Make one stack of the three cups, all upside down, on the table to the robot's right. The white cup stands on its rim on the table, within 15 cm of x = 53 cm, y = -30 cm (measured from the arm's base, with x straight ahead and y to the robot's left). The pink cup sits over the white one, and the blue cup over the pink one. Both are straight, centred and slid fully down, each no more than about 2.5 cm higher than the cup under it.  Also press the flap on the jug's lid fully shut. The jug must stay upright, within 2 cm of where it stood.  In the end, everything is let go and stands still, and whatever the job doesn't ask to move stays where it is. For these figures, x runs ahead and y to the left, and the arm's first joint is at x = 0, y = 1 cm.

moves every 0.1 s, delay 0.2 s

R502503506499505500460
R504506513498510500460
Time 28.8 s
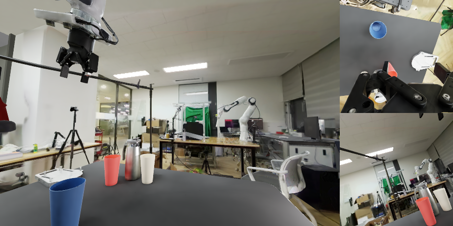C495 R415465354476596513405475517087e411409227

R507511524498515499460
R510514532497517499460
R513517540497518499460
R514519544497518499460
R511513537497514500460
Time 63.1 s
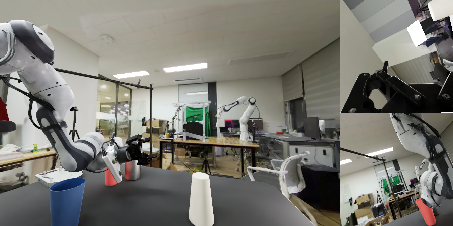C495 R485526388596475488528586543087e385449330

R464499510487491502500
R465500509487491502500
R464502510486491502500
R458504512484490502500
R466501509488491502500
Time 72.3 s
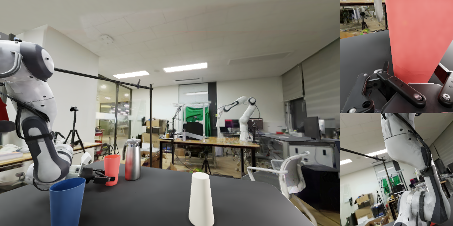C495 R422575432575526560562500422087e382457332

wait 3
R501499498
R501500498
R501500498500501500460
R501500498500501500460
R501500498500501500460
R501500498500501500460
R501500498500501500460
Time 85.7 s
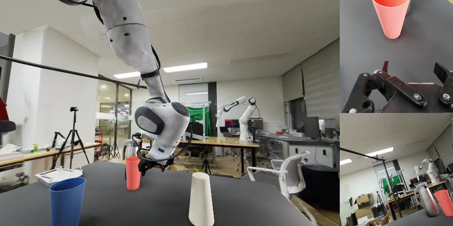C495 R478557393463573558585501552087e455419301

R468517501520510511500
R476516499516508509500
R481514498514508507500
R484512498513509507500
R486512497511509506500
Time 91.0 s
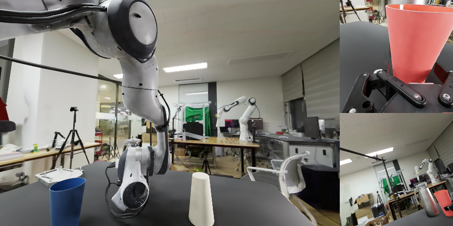C495 R452572421469524592595499532087e469446318

R499511504
R499510503
R499510502
R499509502
R499509502
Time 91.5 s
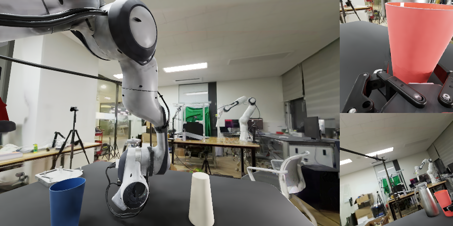C495 R451573423469524592595499532087e469447319

R499507502
R501505501
R502503500
R503500499
R503499499
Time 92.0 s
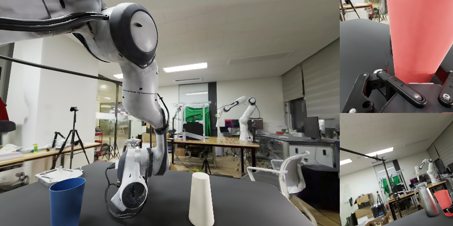C495 R450575423470526592595500532087e469448320

R501498499
hold
R498499499
R498499499
hold
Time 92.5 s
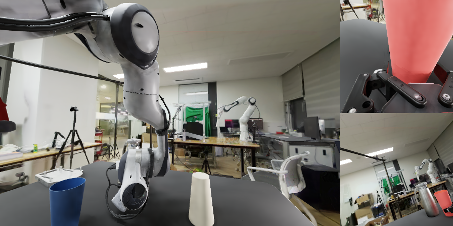C495 R451575423470526592595500531087e470449319

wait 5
R499500498500499500460
R499500498500499500460
R499500499500499500460
R499499499500499500460
R500499499500499500460
R500499499500499500460
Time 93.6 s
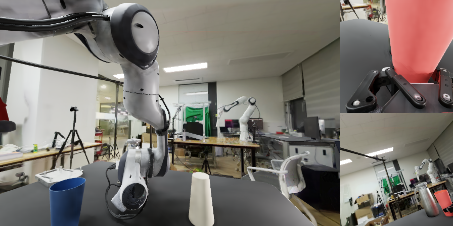C495 R451575423470526592595500531066e470449319

R500499499500499500460
hold
hold
hold
hold
R500494499
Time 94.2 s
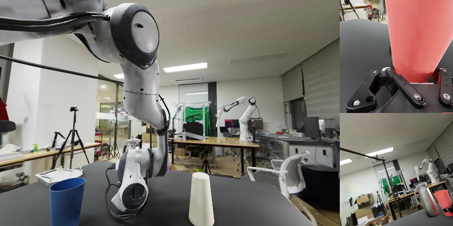C495 R451575423470526592595500531066e470449319

R500489500
R500479500
R500469500
R499473500
R498479500
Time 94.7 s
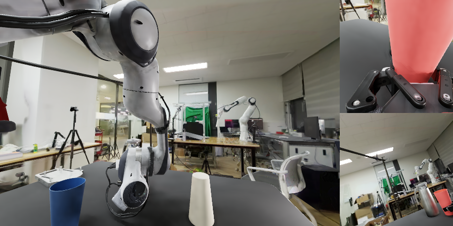C495 R451573423470526592595499532066e470447319

R497488499
R496495500
R496498500
R497498501
R498497502
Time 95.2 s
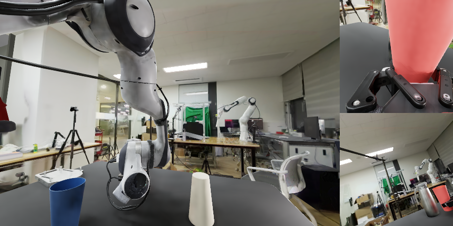C495 R451568422469526592595498532066e468442317

R500497502
R501498502
R502499501
R502499501
R502500501
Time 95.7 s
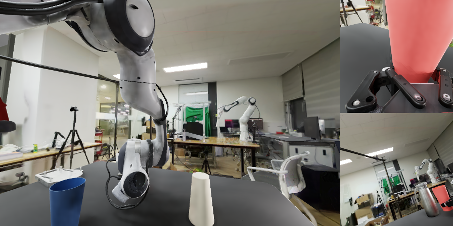C495 R450567423469526591595500533066e467442317

hold
hold
hold
hold
R505492495496496497490
